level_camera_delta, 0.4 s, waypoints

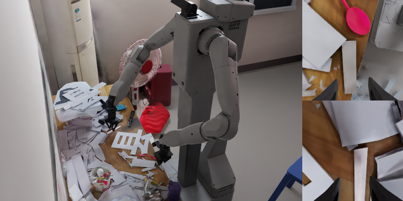R -286 1374 1650, -7 99 -12, -70 3 71, 39. L 66 1374 1312, -10 99 11, 85 2 53, 41. Base. Head 0 60. Camera 1411, 0 56 83, 100 0 0

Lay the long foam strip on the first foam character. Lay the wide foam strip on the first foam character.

R500516503501499501501 L506513489500499499501 B500500500
